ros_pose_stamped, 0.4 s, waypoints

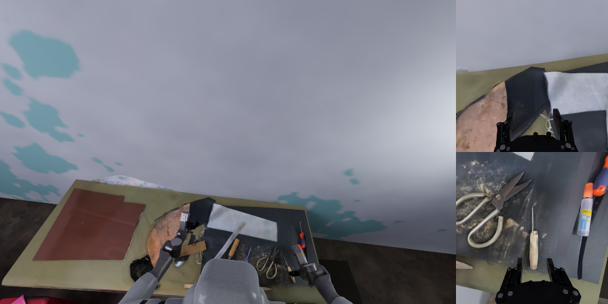R 279 -411 94, 25 6 -97, 24 -97 0, 42. L 532 240 205, 84 -19 -50, -23 -97 0, 68. Camera -61 2 1454, 70 1 -71, 3 -100 1
right_pose: {position: {x: 0.2789, y: -0.4109, z: 0.0935}, orientation: {x: -0.984, y: -0.119, z: -0.130, w: 0.016}}
right_gripper: {position: 0.0416}
left_pose: {position: {x: 0.5324, y: 0.2397, z: 0.2053}, orientation: {x: 0.860, y: -0.099, z: 0.497, w: 0.056}}
left_gripper: {position: 0.0678}

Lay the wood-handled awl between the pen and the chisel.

right_pose: {position: {x: 0.2921, y: -0.4092, z: 0.0267}, orientation: {x: -0.985, y: -0.109, z: -0.132, w: 0.014}}
right_gripper: {position: 0.0404}
left_gripper: {position: 0.0686}
